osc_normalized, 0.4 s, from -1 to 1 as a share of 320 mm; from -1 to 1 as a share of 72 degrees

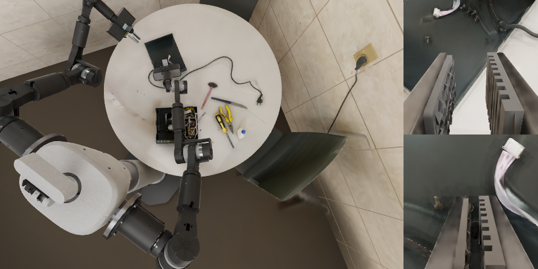R 633 195 31, 47 51 -72, 73 -68 0, 4. L 629 368 139, 5 -71 -71, -100 -7 -1, 15. Camera 298 -293 1338, 10 7 -99, 58 -81 0

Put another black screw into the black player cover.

[0.000, 0.000, -0.014, -0.003, -0.001, -0.002, 0.54, 0.000, 0.000, 0.000, 0.000, 0.000, 0.000, 0.63]
